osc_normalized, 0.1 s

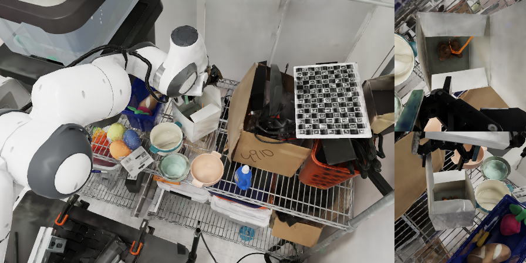R 812 -137 213, 30 -5 -95, 78 -56 28, 88. Camera 158 -366 1038, 51 20 -84, 37 -93 1

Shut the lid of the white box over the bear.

[-0.063, 0.040, -0.052, 0.003, 0.021, 0.004, -1.00]
